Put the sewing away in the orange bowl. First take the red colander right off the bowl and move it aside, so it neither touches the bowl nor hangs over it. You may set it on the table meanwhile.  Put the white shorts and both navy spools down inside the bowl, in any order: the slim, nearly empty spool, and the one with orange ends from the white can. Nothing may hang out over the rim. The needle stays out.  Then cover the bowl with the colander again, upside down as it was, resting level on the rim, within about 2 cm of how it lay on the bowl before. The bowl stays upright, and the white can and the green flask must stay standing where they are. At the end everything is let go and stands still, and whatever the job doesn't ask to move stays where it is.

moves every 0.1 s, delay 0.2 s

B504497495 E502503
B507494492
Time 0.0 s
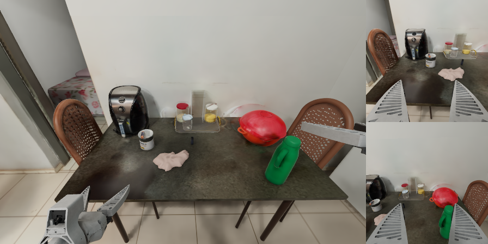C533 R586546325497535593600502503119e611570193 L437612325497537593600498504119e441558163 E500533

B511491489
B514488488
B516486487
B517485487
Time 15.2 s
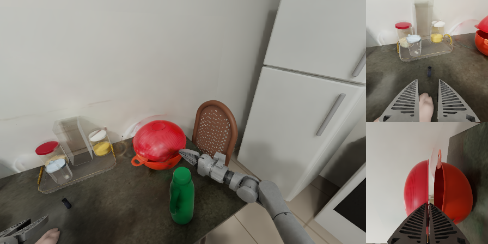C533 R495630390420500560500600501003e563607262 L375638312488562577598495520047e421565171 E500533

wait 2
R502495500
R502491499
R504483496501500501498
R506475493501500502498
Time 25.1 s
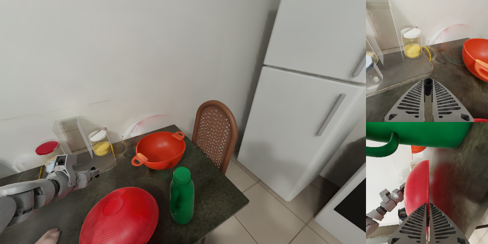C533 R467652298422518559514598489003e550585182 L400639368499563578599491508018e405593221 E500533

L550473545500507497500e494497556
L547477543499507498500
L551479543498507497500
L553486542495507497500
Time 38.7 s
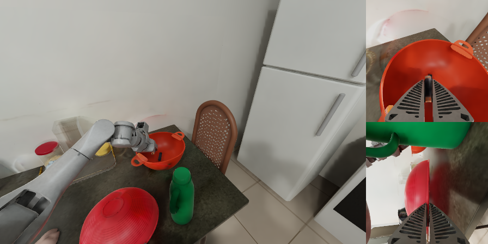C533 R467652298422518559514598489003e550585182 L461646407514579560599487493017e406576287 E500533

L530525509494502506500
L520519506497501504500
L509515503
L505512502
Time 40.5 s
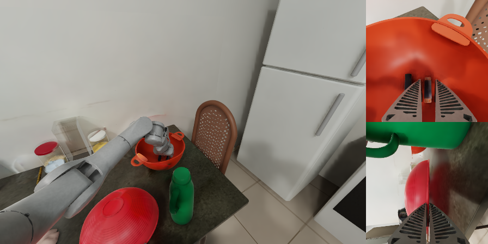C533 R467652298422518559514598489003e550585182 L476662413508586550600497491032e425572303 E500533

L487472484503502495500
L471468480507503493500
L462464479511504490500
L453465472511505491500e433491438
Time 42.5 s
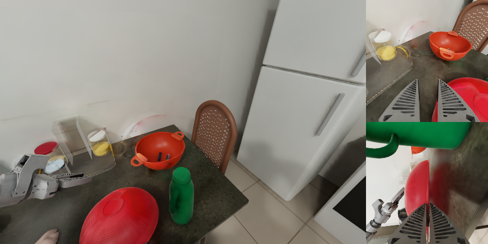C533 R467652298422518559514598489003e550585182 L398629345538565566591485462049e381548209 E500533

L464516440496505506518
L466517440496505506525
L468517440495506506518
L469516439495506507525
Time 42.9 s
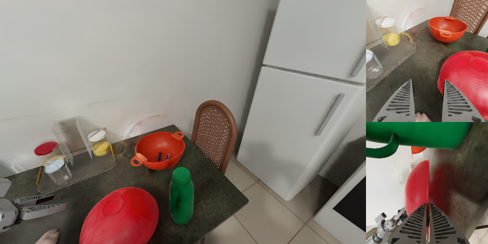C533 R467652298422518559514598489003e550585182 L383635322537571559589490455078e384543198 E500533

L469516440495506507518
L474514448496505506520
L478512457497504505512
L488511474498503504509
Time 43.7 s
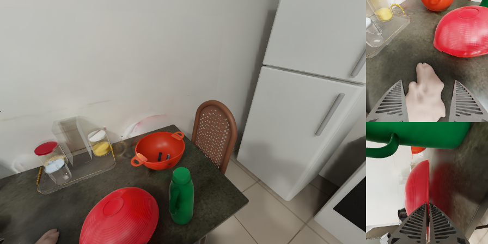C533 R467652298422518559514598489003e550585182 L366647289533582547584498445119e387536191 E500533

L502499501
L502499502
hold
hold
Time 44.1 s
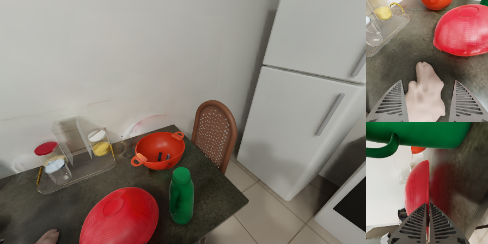C533 R467652298422518559514598489003e550585182 L366647289534582547583497445119e387535192 E500533

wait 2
L503503504
L505506507
L511513516
L516519524
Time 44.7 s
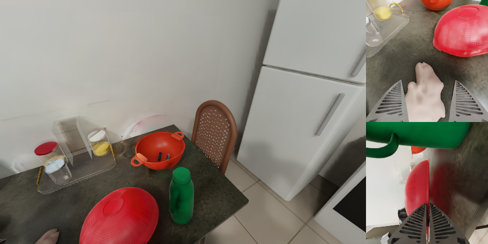C533 R467652298422518559514598489003e550585182 L367648290534582547583497445119e387536193 E500533

L517521526
L515521525
L508522516
L502523509
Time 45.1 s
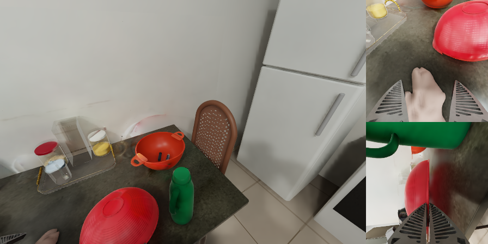C533 R467652298422518559514598489003e550585182 L374656297534582547583497445119e385539197 E500533

L497519504
L496513503
L497509502
L497508502
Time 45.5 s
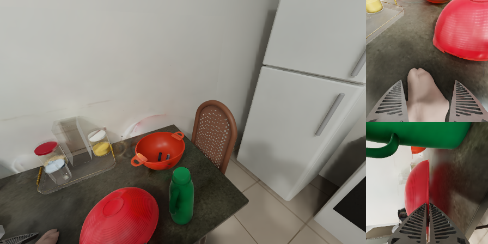C533 R467652298422518559514598489003e550585182 L376665300534581547583496445119e383544201 E500533

L497504501500500501486
L497500501500500501486
L498499500500500501468
L498499499500500501477
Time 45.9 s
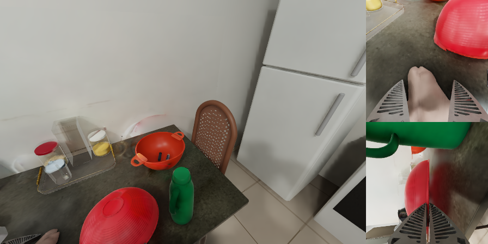C533 R467652298422518559514598489003e550585182 L376667301534581547584497445112e383545202 E500533

L497499498500500501466
L497500498500500501475
L497500498499500501460
L497500498499500501460
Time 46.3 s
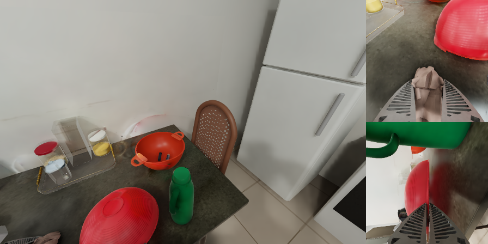C533 R467652298422518559514598489003e550585182 L376666301534581548584497445068e383545202 E500533

L497500498499500501460
L497500498499500501460
L497501498
L497501498
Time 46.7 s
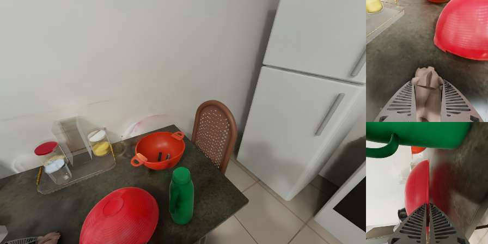C533 R467652298422518559514598489003e550585182 L376666301534581548584497445066e383545201 E500533

L497501498
L497501499
L498501499
L498500499
hold
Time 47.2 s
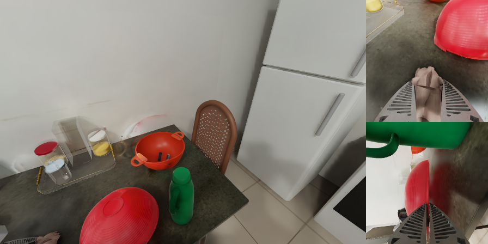C533 R467652298422518559514598489003e550585182 L376666301534581547583497445066e383545201 E500533

hold
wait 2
L500493500
L500486500
L504475504501500499490
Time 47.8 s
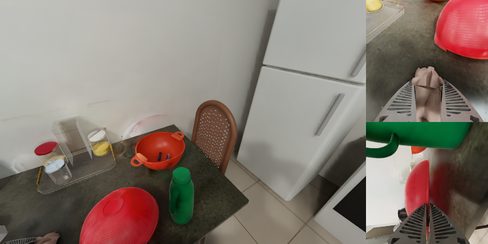C533 R467652298422518559514598489003e550585182 L375666301533582547583498445066e383545201 E500533

L506466508502500498460
L512462524504498496460
L515463537506497496481
L517463550508497496494
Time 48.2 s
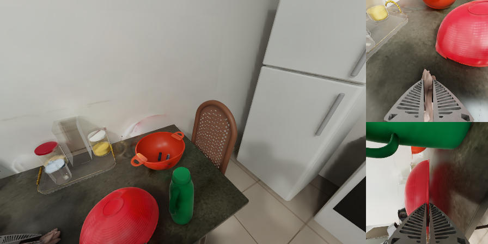C533 R467652298422518559514598489003e550585182 L375655304533581549584499446013e384541199 E500533

L518462559509496495500
L520462564510495495500
L521463565510495496500
L524465564509495496500
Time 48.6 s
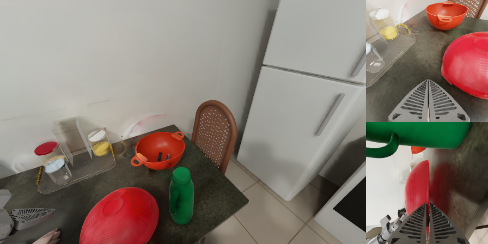C533 R467652298422518559514598489003e550585182 L380641323534574558587499451000e383542202 E500533

L525467564509496495500
L528468564509495495500
L528467564508494495500
L532468563508494494500
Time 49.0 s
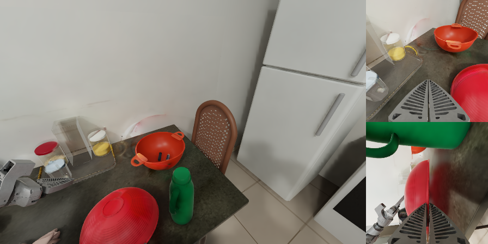C533 R467652298422518559514598489003e550585182 L388630347532565569591499458000e381546210 E500533

L533468563508494494500e497517533
L536469562508493494500e498517536
L538466564508493494500
L539467562507493494500
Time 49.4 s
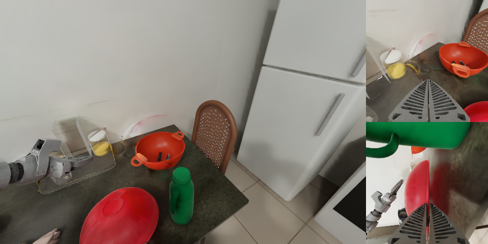C533 R467652298422518559514598489003e550585182 L399621371529556577595496468000e379551222 E500533

L539465562507493494500
L540464561506492494500
L541461563506491494500
L543460562505492494500e515527558
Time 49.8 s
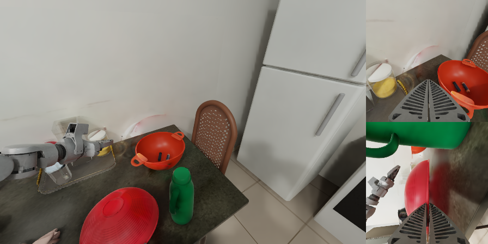C533 R467652298422518559514598489003e550585182 L414616393524550583597489479000e379556240 E500533

L545461561504492494500e524533562
L552469558500491494500
L556476554497491495500
L561485547493491498500
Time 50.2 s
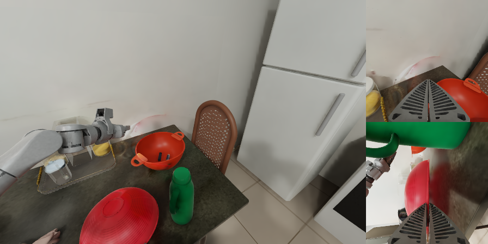C533 R467652298422518559514598489003e550585182 L430610415515549586598484492000e386566263 E500533

L565496540489492500500
L565508523484494502500
L560518509481495505500e588502558
L548525499484498505500e586514535
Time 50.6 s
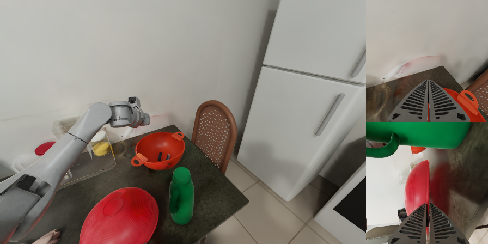C533 R467652298422518559514598489003e550585182 L450612430502561579599486509000e407571291 E500533

L550541488484501503500e570510521
L542543488490503500500
L519535496497501500500
L505538499
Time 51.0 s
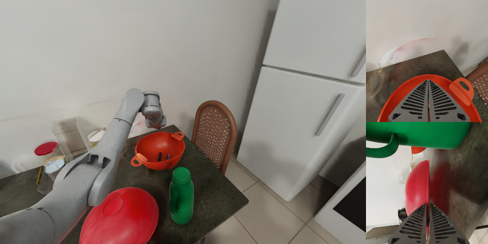C533 R467652298422518559514598489003e550585182 L464625430494576564599496515000e432573305 E500533

L501540500
L500537500
L500534500e504510494
L500528500e506509494
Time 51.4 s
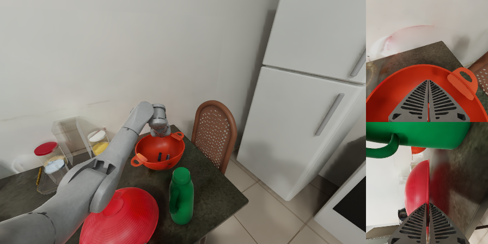C533 R467652298422518559514598489003e550585182 L467640429494578563599497514000e435576304 E500533

L505523499
L503517501
L503515501
L501508501
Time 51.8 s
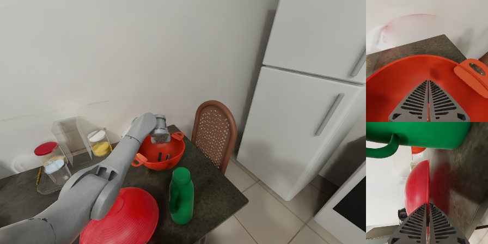C533 R467652298422518559514598489003e550585182 L466650429493578563599497515000e436578302 E500533

L501502501
L501499501
L502499501
L502498502
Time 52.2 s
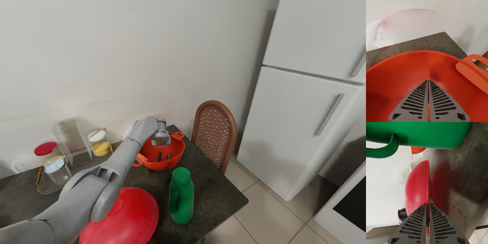C533 R467652298422518559514598489003e550585182 L467654429493578562599497515000e436578302 E500533

L501498502
L501499501
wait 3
L501494496
L501488491
L494483483503501498500
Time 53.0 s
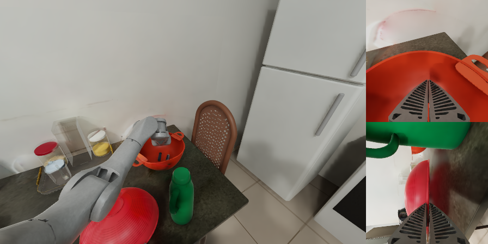C533 R467652298422518559514598489003e550585182 L467653429493577563599497515000e435579301 E500533

L487479479506502497500
L473480474509504497500
L465480472512505497500e459530443
L455479464513506498514e451523432
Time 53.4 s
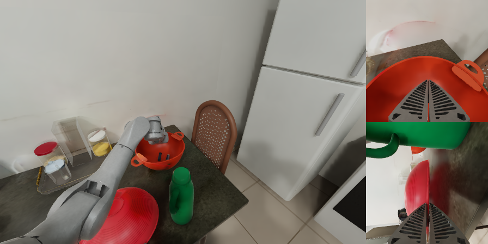C533 R467652298422518559514598489003e550585182 L465645425496574567599493513000e431585295 E500533

L452478457513507498506
L450482451510508499507
L451489448507508500500
L452497445505509502510
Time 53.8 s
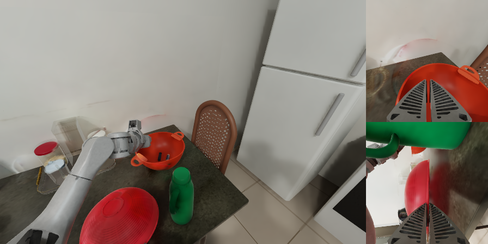C533 R467652298422518559514598489003e550585182 L447631412508557582599485501006e410592267 E500533

L455503442503509502509
L456509440500509503515
L457513439498509504511
L458516439496509505521
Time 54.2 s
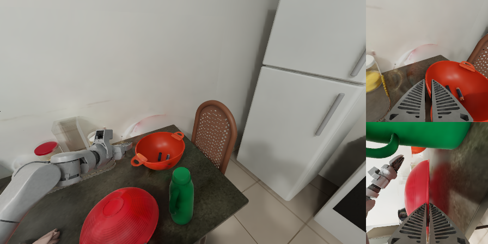C533 R467652298422518559514598489003e550585182 L428625392518549585598486487016e392583238 E500533

L459517438495509505517
L460517438495509505525
L459518438494509505518
L460517438493508505524
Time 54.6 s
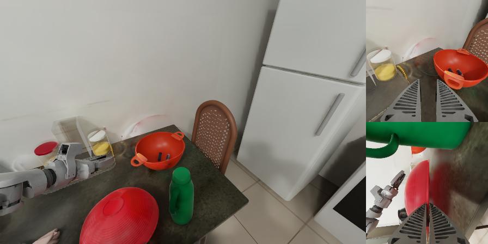C533 R467652298422518559514598489003e550585182 L413626372525552582597491476038e386569219 E500533

L459515438493508505517
L460515437492509505524
L460514436491509506517
L461513436491508506521
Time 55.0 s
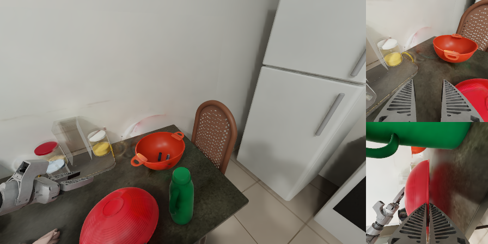C533 R467652298422518559514598489003e550585182 L396630346532560573593496463072e385555203 E500533

L462512436491508506514
L463511437491509506518
L463510437490509507512
L464509437490509507514
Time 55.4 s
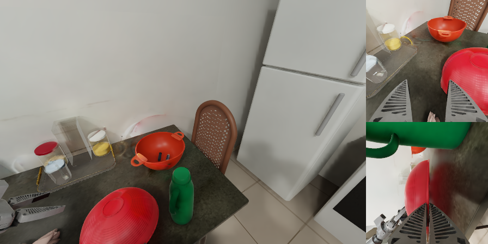C533 R467652298422518559514598489003e550585182 L381634322536571561587498451098e386545196 E500533

L465508437490509507509
L469507446491507506510e496470502
L475506455492506505506e494469507
L486509471494505503505
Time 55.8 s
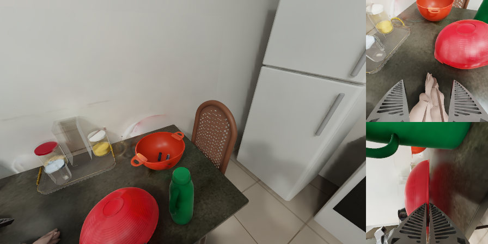C533 R467652298422518559514598489003e550585182 L367637297536581546580499440114e386537194 E500533

L494511485496503502500
L497508494e497491506
L498503498e498491504
hold
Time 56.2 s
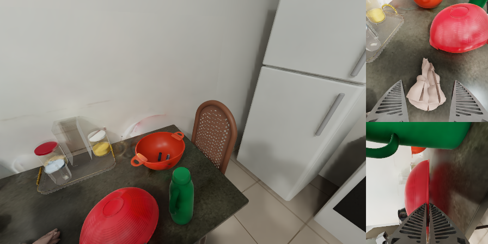C533 R467652298422518559514598489003e550585182 L363640288535585539577497436119e384531196 E500533

hold
hold
hold
hold
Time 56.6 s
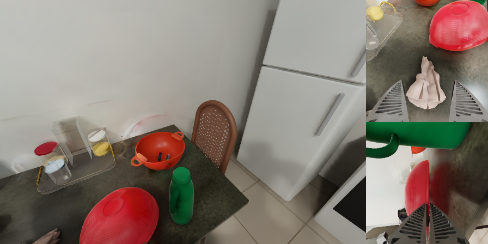C533 R467652298422518559514598489003e550585182 L362641287535586538576497435119e384529197 E500533

L501501501500500503500
L502504502500501506500
L505513499499502513500
L508518500499502519500e509482484
L512520499499503520500e508483487
L512522497499503520500
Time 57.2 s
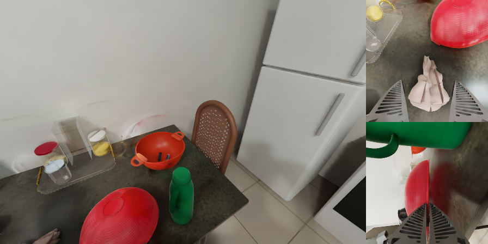C533 R467652298422518559514598489003e550585182 L363643289527588538575505434119e385527195 E500533

L509524500499502512500
L505523504499501504500
L500523508
L498523510
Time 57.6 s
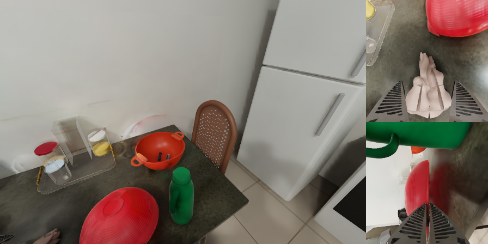C533 R467652298422518559514598489003e550585182 L368653290506593537569523432119e387523192 E500533

L497518509
L497514508
L498511506
L498508505
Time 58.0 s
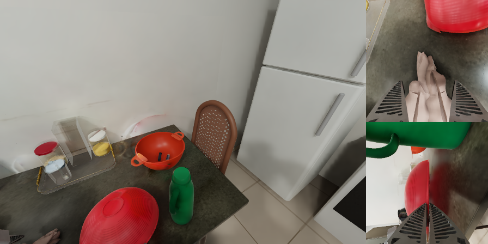C533 R467652298422518559514598489003e550585182 L368661293506593537569523432119e384527197 E500533

L498504502500500501487
L498502500500500501487
L498501499500500501478
L498501499499500501486
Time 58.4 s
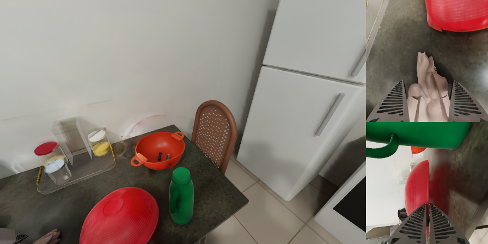C533 R467652298422518559514598489003e550585182 L368663295506593537569523432109e383529199 E500533

L498502499499500501476
L499502499500500501482
L500502498500500500467
L501503497499500500473
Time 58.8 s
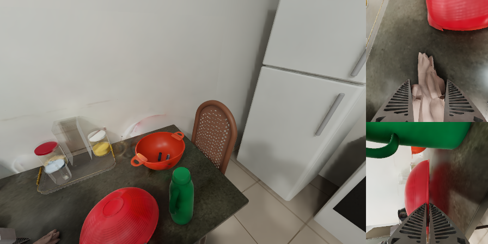C533 R467652298422518559514598489003e550585182 L368664295505593537569524432083e383529199 E500533

L503503496499500499460
L505502495498500499460
L505501496499501499460
L504501496499501499460
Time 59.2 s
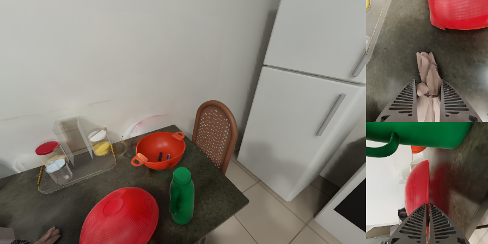C533 R467652298422518559514598489003e550585182 L366663296504592538569525432059e383529199 E500533

L503502497499500499460
L500502498
L500501498
L501501498
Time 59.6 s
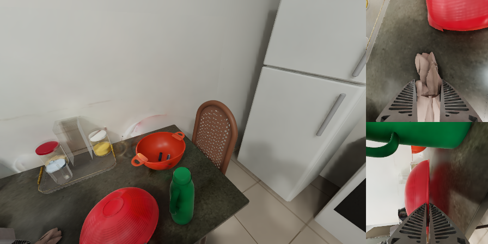C533 R467652298422518559514598489003e550585182 L368663295505593537569524432059e383529199 E500533

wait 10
L500496500
L500491500
L498481502
L496473503
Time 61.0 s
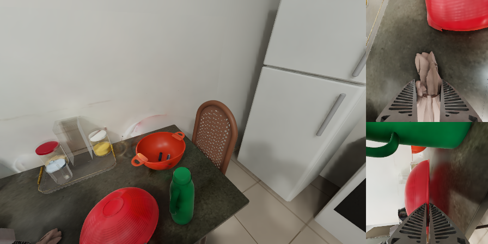C533 R467652298422518559514598489003e550585182 L368663295505593537569523432059e383529199 E500533

L495470504
L495471505
L495479504
L496486503
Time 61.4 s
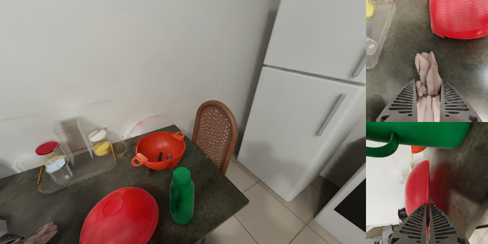C533 R467652298422518559514598489003e550585182 L367652296505593537569523432059e384525196 E500533

L497493502
L498497502
L498498501
L498498501
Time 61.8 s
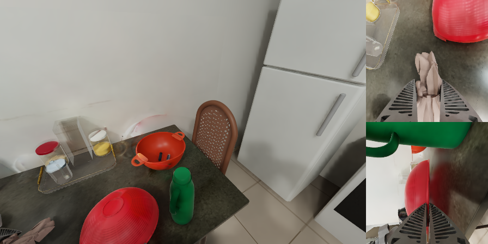C533 R467652298422518559514598489003e550585182 L367648297505593537569523432059e385523195 E500533

L498498501
L498498502
L498499501
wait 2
L500499506501499500490
L501499510
L505498522503496498490
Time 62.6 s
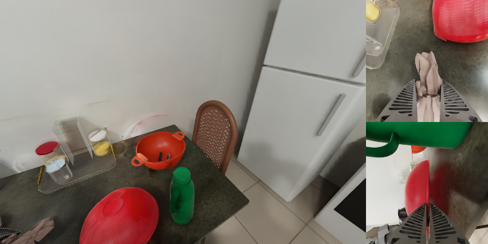C533 R467652298422518559514598489003e550585182 L366647297505593537569523432059e385523196 E500533

L508497532504493497490
L511495545506491496490
L514493555507490495490
L515491562507490494490
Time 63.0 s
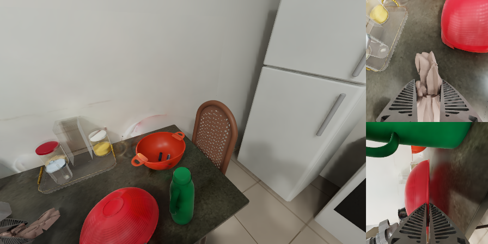C533 R467652298422518559514598489003e550585182 L368646307505591541575524438059e383526199 E500533

L515489564507489494490
L516486565507489495490
L517485564507490496490
L518483564506491496490
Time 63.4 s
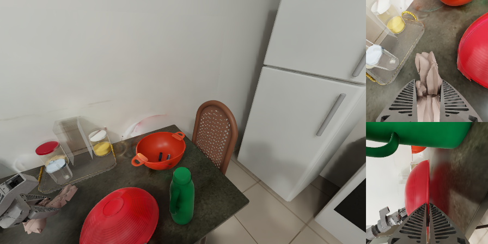C533 R467652298422518559514598489003e550585182 L374644329505587550586521454059e379534210 E500533

L520481564506491495490
L523479562506491495490e497511543
L525478561506492495490e499508543
L526473559506493495490
